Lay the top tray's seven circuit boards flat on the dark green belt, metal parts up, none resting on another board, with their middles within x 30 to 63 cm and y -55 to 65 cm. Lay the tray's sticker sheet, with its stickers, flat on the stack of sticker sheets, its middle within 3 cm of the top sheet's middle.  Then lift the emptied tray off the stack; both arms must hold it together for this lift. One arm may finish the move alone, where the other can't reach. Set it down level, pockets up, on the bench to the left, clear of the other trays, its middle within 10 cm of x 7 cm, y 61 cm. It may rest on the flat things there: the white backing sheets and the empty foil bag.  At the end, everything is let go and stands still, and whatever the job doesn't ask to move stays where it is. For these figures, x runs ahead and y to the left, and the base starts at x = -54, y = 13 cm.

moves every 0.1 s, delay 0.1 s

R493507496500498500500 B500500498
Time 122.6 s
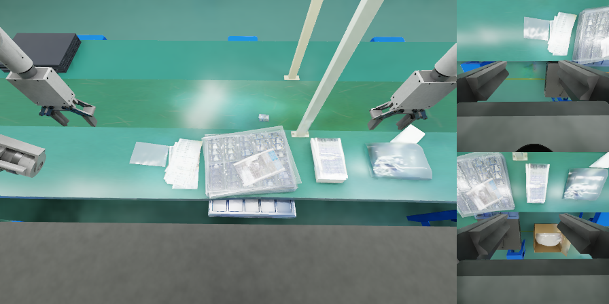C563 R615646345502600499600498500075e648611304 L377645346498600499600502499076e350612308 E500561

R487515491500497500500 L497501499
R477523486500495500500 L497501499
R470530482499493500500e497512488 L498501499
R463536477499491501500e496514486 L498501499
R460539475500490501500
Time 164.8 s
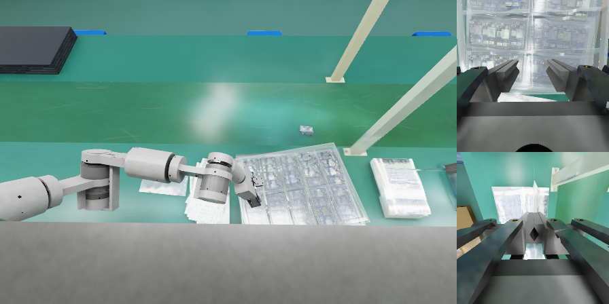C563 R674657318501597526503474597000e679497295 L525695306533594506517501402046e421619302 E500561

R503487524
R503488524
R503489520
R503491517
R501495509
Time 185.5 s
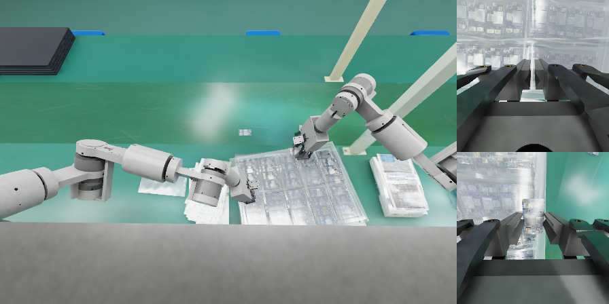C563 R563698360492598517491482598033e630624300 L523704307534594506518500402006e418617307 E500561

R466501553508503505500
R467501554508503505500
R466501554509503505500
R466502553509503505500
R467504553508504505500
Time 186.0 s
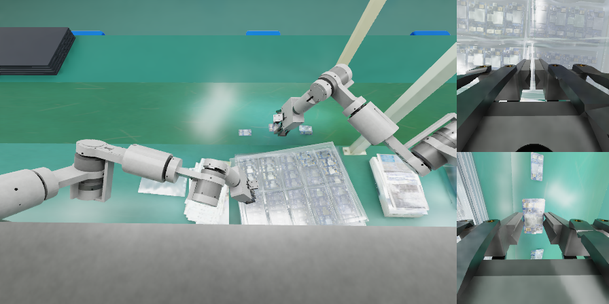C563 R547699386485594532498468595033e616622307 L523704307534594506518500402006e418616307 E500561

R470516549507504504500
R471526543507502504500
R484535523504501503500
R497542505
R499531501500500500514
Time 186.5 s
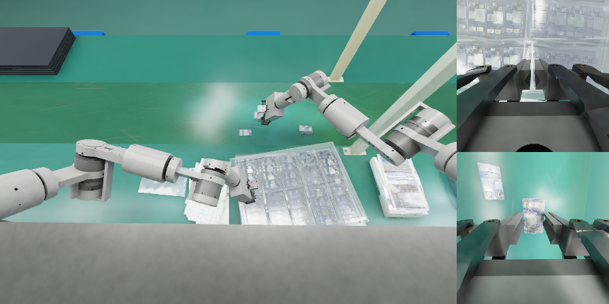C563 R537714404482589541504459591033e602619312 L523704307534594506518500402006e418616307 E500561

R501521498499500500513
R499508500500500500510
R499502500
hold
hold
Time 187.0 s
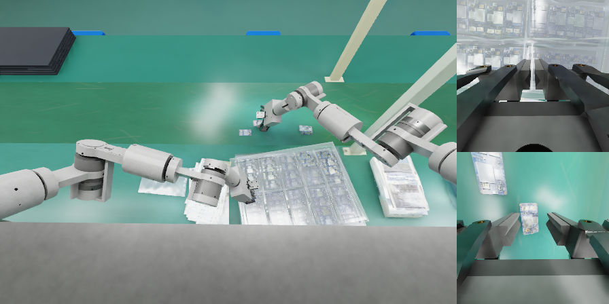C563 R536719404481590540504460591044e600619311 L523704307534594506518500402006e418616307 E500561

hold
R500490500
R500480500
R502464497
R504450495499500499500
R517455478495498497500
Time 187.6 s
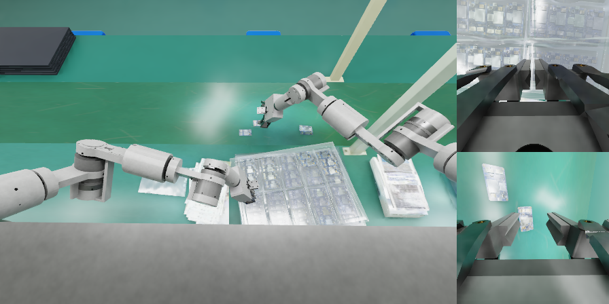C563 R537701401482590539502461592044e607619311 L523704307534594506518500402006e418616307 E500561

R529464464491497496500
R535481455489496495500
R540497449488496494500
R540502447488496494492
R540503447488496494492
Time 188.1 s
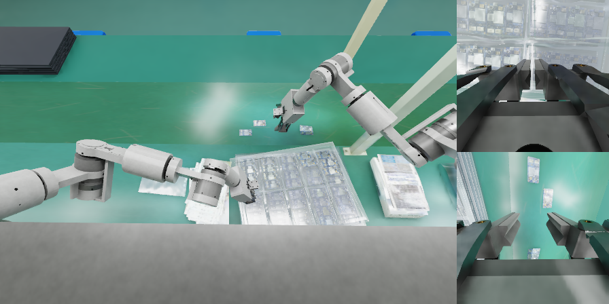C563 R555695378489597520494479598043e620620310 L523704307534594506518500402006e418616307 E500561

R540503447488496494494
R540503447488496494500
R539503448488496494491
R538503449488495494491
R534505455490496495494
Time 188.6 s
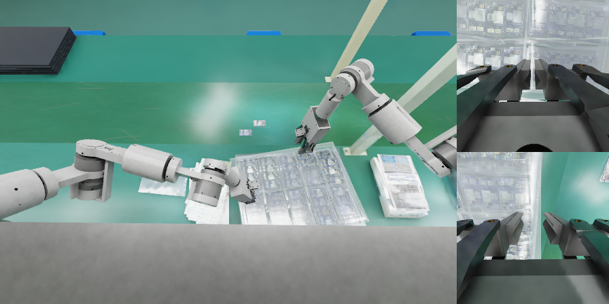C563 R577696347500600495484505599025e633622304 L523704307534594506518500402006e418617307 E500561

R529508462492497496500
R517514477495498498500
R508520490497499499500
R503517496
R501512498
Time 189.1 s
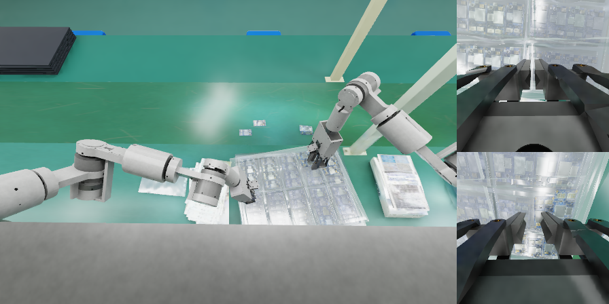C563 R584703338503599488481512597025e638623299 L523704307534594506518500402006e418616307 E500561

R501507494
R502502489
R503501486
R504501484
R504501485
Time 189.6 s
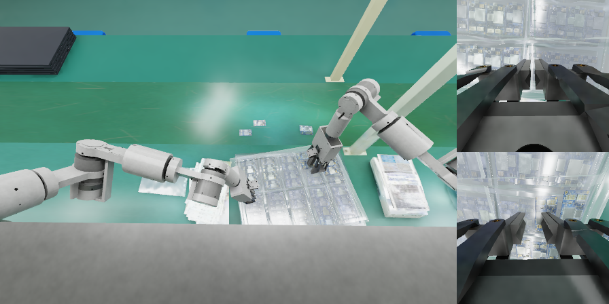C563 R584704333503599489481511598026e640624296 L523704307534594506518500402006e418616307 E500561

R503501486
R502491492
R501480498501500500500
R497486509506500501521
R494496518510501502521
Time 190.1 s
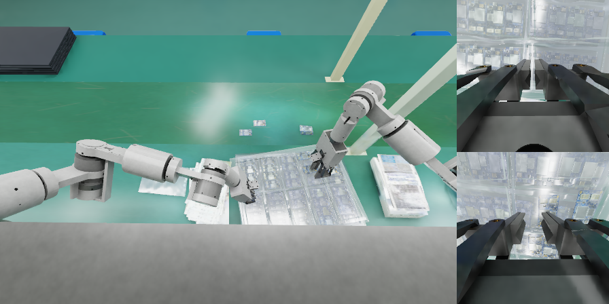C563 R585700331503600492481508598032e642625294 L523704307534594506518500402006e418617307 E500561

R496506514508501501515
R498512508504500501500
R499508503
hold
hold
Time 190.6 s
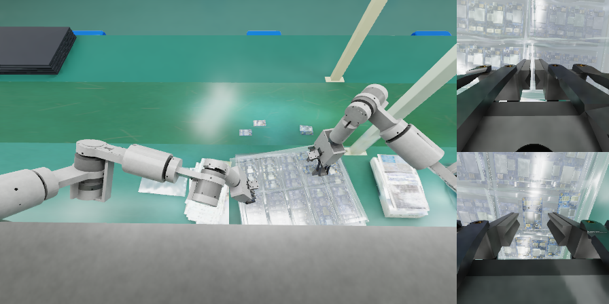C563 R583702336501600500482500598047e643625292 L523704307534594506518500402006e418617307 E500561

hold
R499504499500499499500
R498507498501498499500
R498507498
R499507500
R500506500
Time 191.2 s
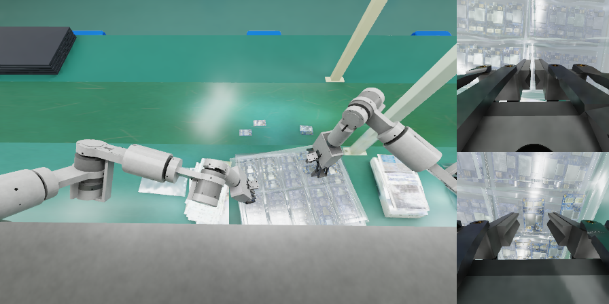C563 R583705335502600501480499598047e643626291 L523704307534594506518500402006e418616307 E500561

R500506500
R500503500500500500480
R500499500500500500480
R500499499500500500486
R501501499500501500494
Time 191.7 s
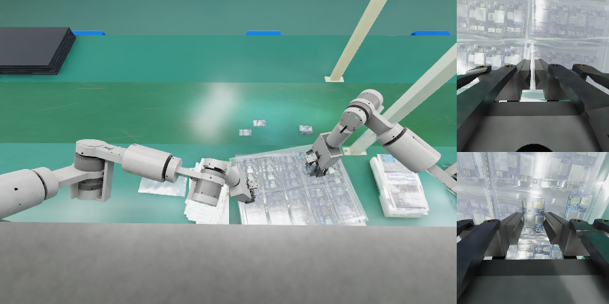C563 R583706334502600501480500598033e642626291 L522704307534594507518500402006e417616307 E500561

R500499500500501500494
R500500500500500500494
R500500500500500500504
R500491500
R500482500
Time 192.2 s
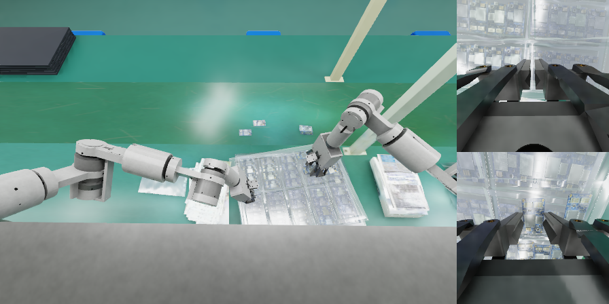C563 R583704334502600501480500598033e641625293 L522704307534594507518500402006e418616308 E500561

R489478513501501501500
R479477525503502503500
R468487537505504504500
R461499544506505504500
R458501546507504504500
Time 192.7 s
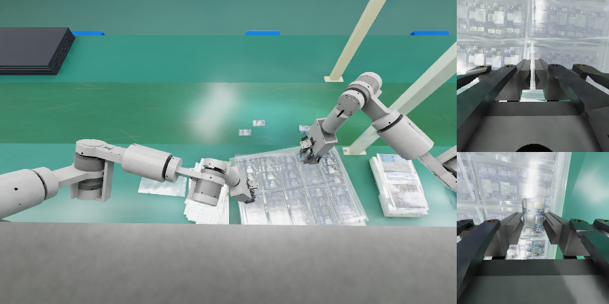C563 R571697349497600507486492599033e633624299 L523704307534594507518500402006e417616307 E500561

R458501547507504504500
R458501547507505505500
R458501547506505505500
R458504547506504504500
R458505546507504504500
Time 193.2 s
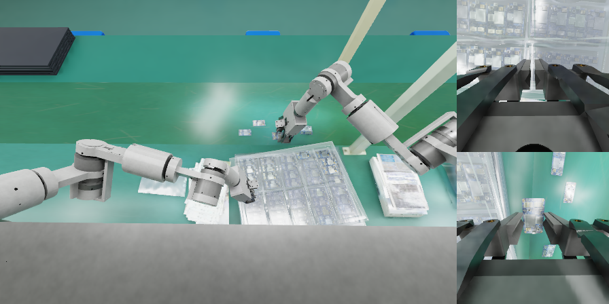C563 R549698375490598520496480598033e615622308 L523704307534594507518500402006e417616307 E500561

R463518540506504504500
R468531535505503504500
R482537519503501502500
R496541504
R499530500500500500514
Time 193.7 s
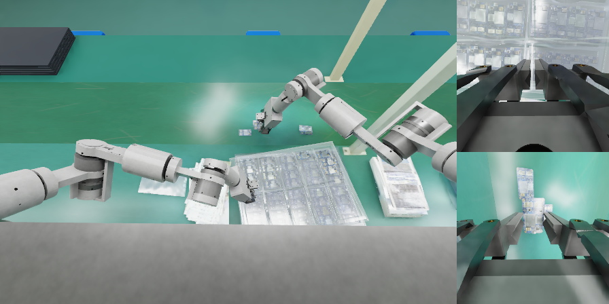C563 R536714390487595528501472596033e600619311 L523704307534594507518500402006e417616307 E500561

R499519499500500500513
R500509500500500500510
R500502500
hold
hold
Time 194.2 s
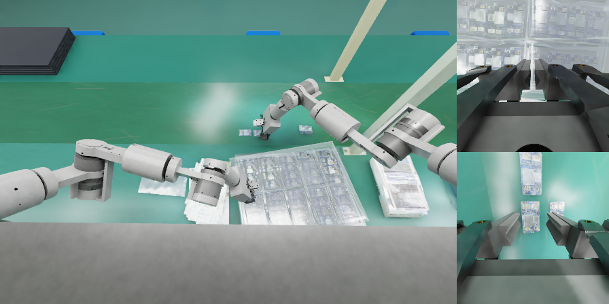C563 R537719389487595527501472596044e599619311 L523704307534594507518500402006e417616307 E500561

hold
R499490500
R500481500
R502465498
R504451497
R518454484496498498500
R531461470492497496500
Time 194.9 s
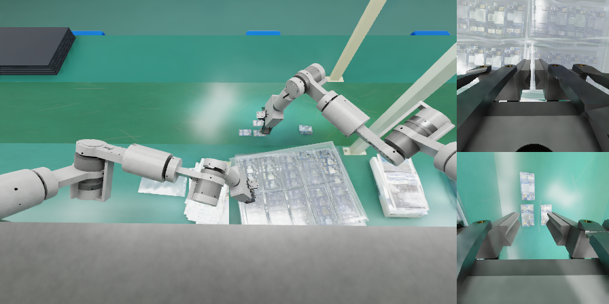C563 R538699386487596525499475597044e606619312 L523704307534594507518500402006e417616307 E500561

R539478462491496495500
R545495456489495495500
R547502454489495495500
R547504454489495494500
R546504455489495494500
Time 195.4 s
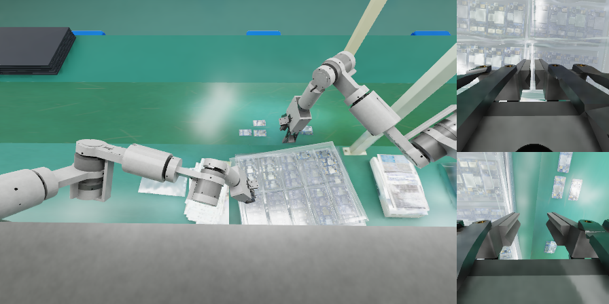C563 R562695363496600505489495599044e621620309 L523704307534594507518500402006e417616307 E500561

R545504455489495495500
R539507461491496495500
R534509467492497496500
R521514480495498498500
R510520492
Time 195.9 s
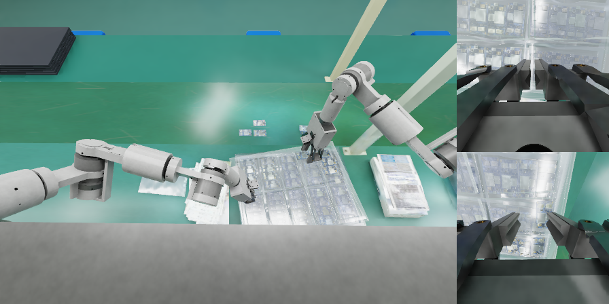C563 R580699344503599489482511598044e632622304 L523704307534594507518500402006e417616307 E500561

R503517497
R501513499
R501507494
R502502489
R503501486
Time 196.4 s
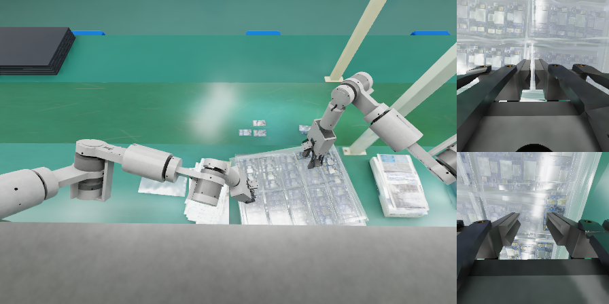C563 R581705341503599489482511598044e634624300 L523704307534594507518500402006e417616307 E500561

R503501485
R503501486
R503501487
R502490493
R501480498
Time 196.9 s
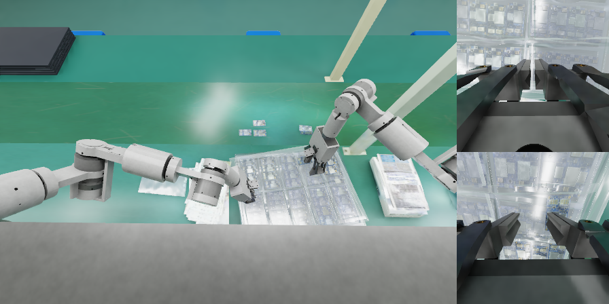C563 R582703334504599489481512598044e637625297 L523704307534594507518500402006e417616307 E500561

R496486513505500500500
R492494527510500502500
R494504521508500502500
R498511510504500500500
R499507504
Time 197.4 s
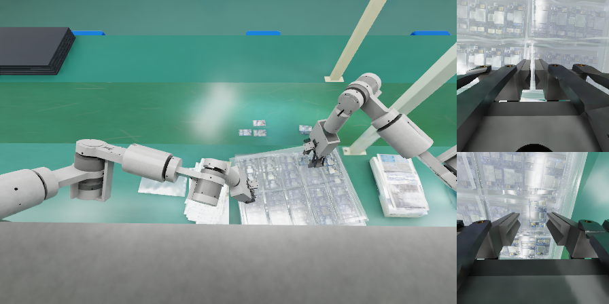C563 R580701343502600500482500598044e637624298 L523704307534594507518500402006e417616307 E500561

R500502501
hold
hold
R498505502500499501500
R496509504
R498509503
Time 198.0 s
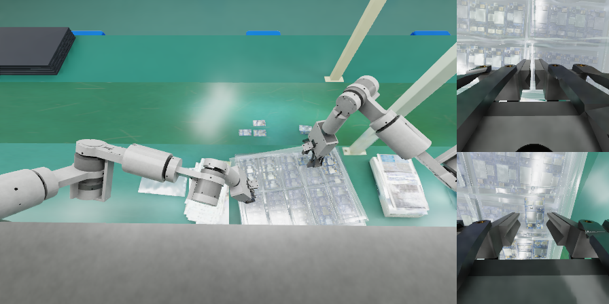C563 R579703344501600500481500598044e637624297 L523704307534594507518500402006e417616307 E500561

R499508501
R500507500
R500507500
R500504500500499500482
R500500500500499500482
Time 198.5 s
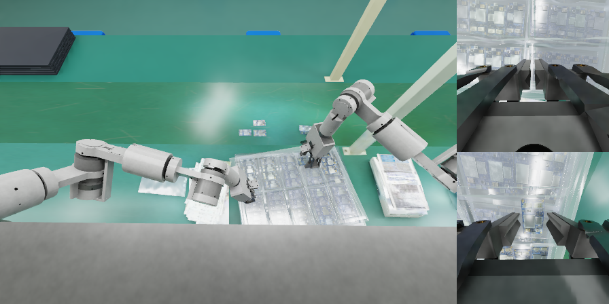C563 R579706344501600500480500598037e636625297 L523704307534594507518500402006e418616308 E500561

R500500500500500500487
R502502499500501500494
R500500500501501500494
R500500500501500500494
R500501500500500500504
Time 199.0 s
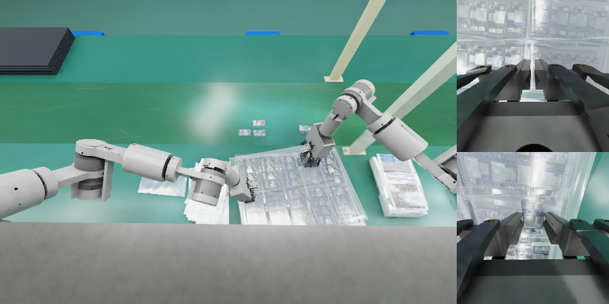C563 R579706344501600501480499598033e636625297 L522704308534594507519500402006e417616308 E500561

hold
hold
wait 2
R500490501
R501480501
R493478517503502501500
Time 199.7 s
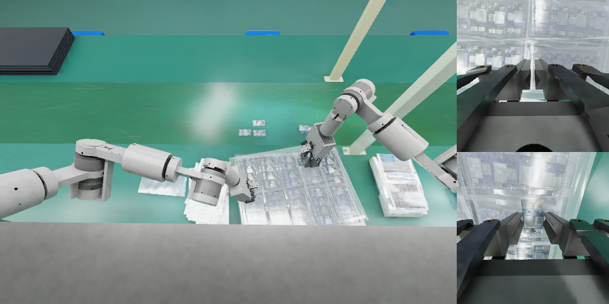C563 R578701345501600501480499598033e635624299 L523704308534594507518500402006e417616308 E500561

R485479535506503503500
R479489549508504504500
R475499557509506505500
R474502560510506505500
R474502560510505505500
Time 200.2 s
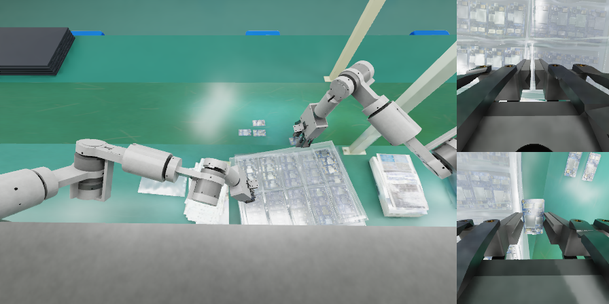C563 R567698374493598517490482598033e627621307 L523704308534594507518500402006e417616308 E500561

R474503560510505505500
R473504560510506505500
R474515555509505504500
R477526550508504504500
R486536528505503503500
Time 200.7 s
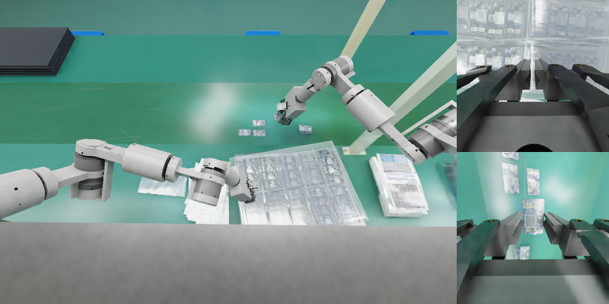C563 R555705401488594533501467594033e615618312 L523704308534594507518500402006e417616308 E500561

R497544506
R498533500500500500514
R501522500500500500513
R499510500500500500510
R499502499
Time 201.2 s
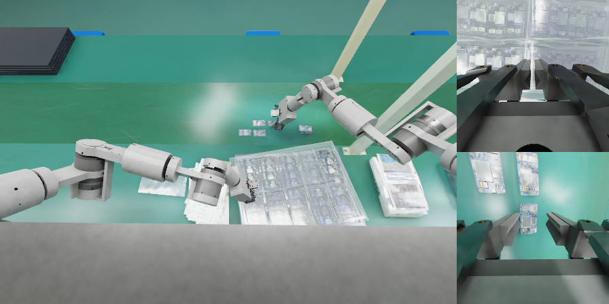C563 R554719404488593535502465594044e607619312 L523704308534594507518500402006e417616308 E500561

hold
hold
hold
R501490500
R500480500
R502465498
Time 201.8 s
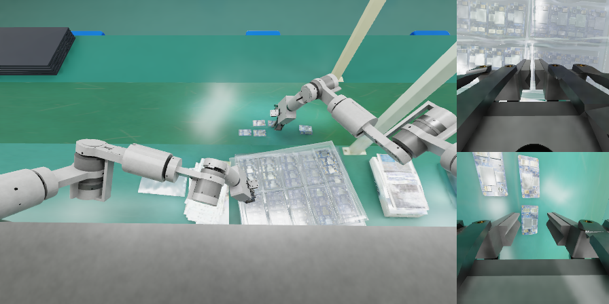C563 R553715403488593535502465594044e610618313 L523704308534594507518500402006e417616307 E500561

R504451496
R516455480497498498500
R526461464494497497500
R531479453493497497500
R536496447492497497500
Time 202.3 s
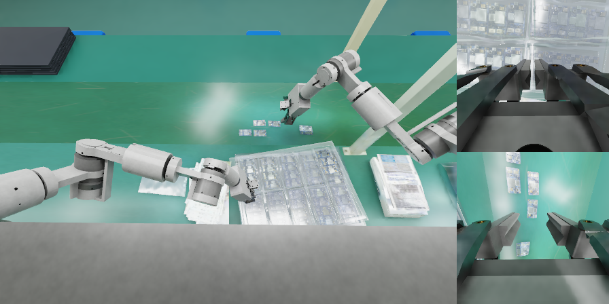C563 R564694386490596526497473596044e625619309 L523704308534594507518500402006e417616308 E500561

R536502445491497497500
R537504445491497496500
R537503445491497496511
R537503445491497497511
R537503445492497497508
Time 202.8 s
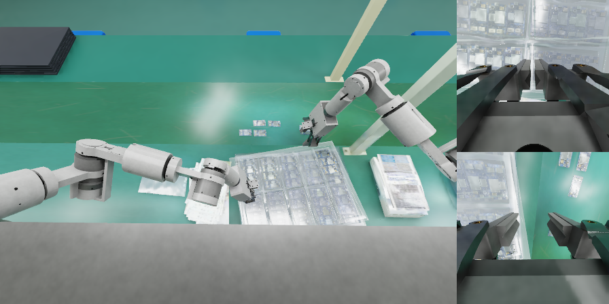C563 R581695359494599511490489599053e641621300 L523704308534594507518500402006e417616308 E500561

R536503445492497496500
R536503445491497496510
R536503445491497497510
R534504448492497497506
R532504452493497497500
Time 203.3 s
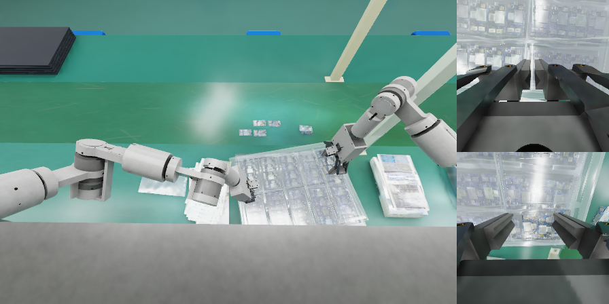C563 R601697328501600494484506598063e656620287 L523704307534594507518500402006e417616308 E500561

R524507462494497498500
R518511472495498498500
R510514486
R503515496
R500509499
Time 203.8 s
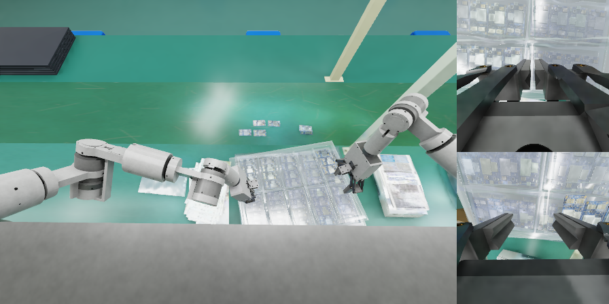C563 R608702318503599488482512598063e662619280 L523704307534594507518500402006e417616308 E500561

R500502500
hold
hold
R499507500
R497512502
R496508508
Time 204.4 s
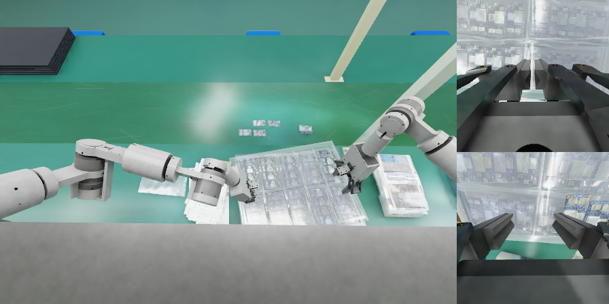C563 R608705318504599488482512598063e661620281 L523704307534594507518500402006e417616308 E500561

R497504513
R497501516
R496500516
R498497505
R501494495
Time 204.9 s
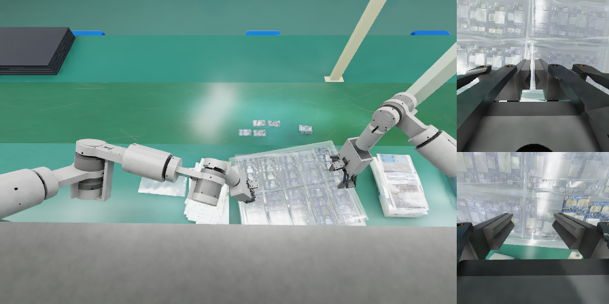C563 R606706324504599488481512597063e658621284 L523704308534594507519500402006e417616308 E500561

R499496505
R497500516
R498504513
R499507506
R501505495
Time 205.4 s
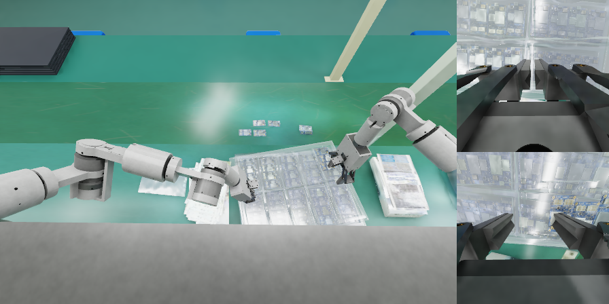C563 R605706328503599489482512598063e657620285 L523704308534594507518500402006e417616308 E500561

R502501488
R503501485
R503501484
R502494490
R502486496
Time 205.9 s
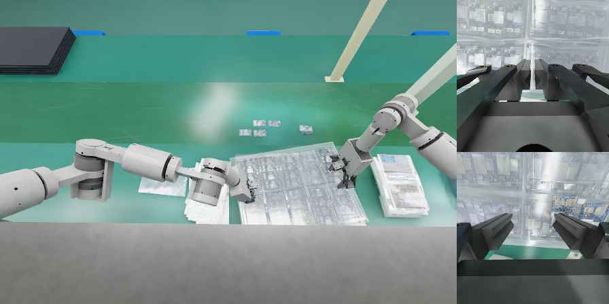C563 R606705322503599488481512597064e659620283 L523704307534594506517500402006e417616308 E500561

R498485510503500501492
R494487521507500501492
R494493524507500501484
R494499525507500501490
R495505516505500501494
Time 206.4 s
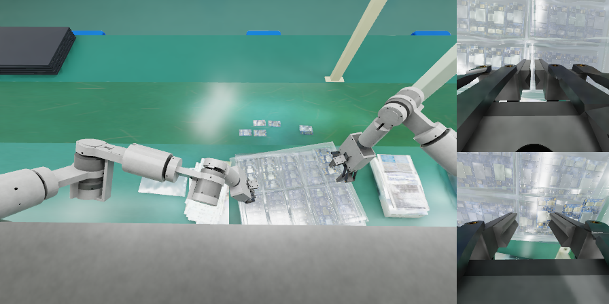C563 R604700331502600498481502598044e659620284 L523704307534594506518500402006e417616308 E500561

R498509507
R499506502
hold
hold
hold
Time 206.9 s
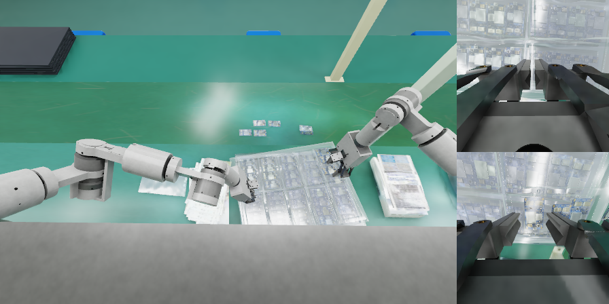C563 R603702334501600500481500598043e659620284 L523704307534594506518500402006e417616308 E500561

hold
R499504500
R498508500501499500500
R499508500
R500507500
R500506500
R500506500
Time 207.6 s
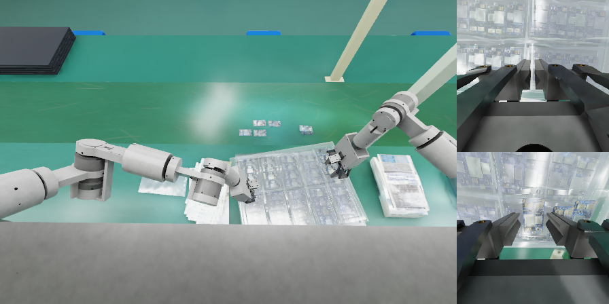C563 R603706334501600501480499598044e658621283 L523704307534594506518500402006e418616308 E500561

R500503500500500500483
R500501500500500500483
R501500500500500500488
R501501497
R501501498
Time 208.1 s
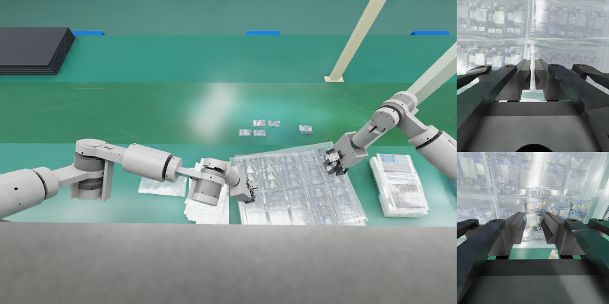C563 R602706336500600503481497598027e658621284 L522704307534594507518500402006e417616308 E500561

R501501498
R501501498
R501501498
R501501498
R501501498
R501501498
R501501498
R501501498
R501501498
R501501498
R501501498500500500516
R501501498500500500516
R501501498499500500511
hold
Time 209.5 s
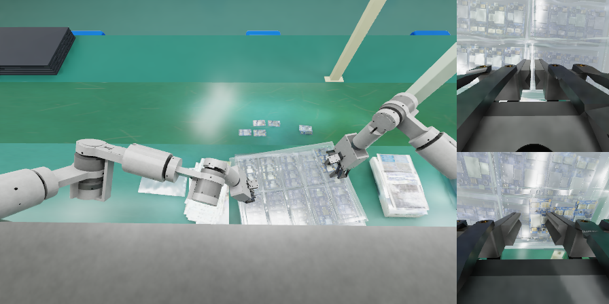C563 R602706334500600501480499598042e658621283 L522704307534594507518500402006e417616308 E500561

hold
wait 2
R500494500
R500487500
R500491500
R501498501
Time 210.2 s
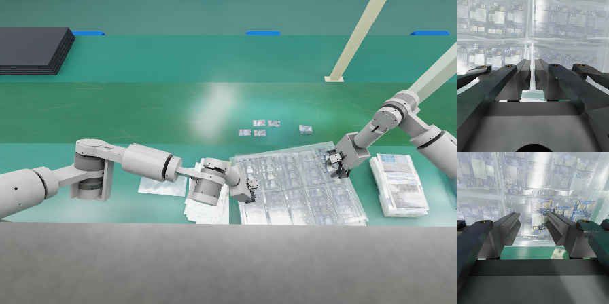C563 R602703334501600501480499598042e659620284 L523704307534594507518500402006e417616308 E500561

hold
hold
R499499501500500499464
R499498503500500499464
R499497505500500500475
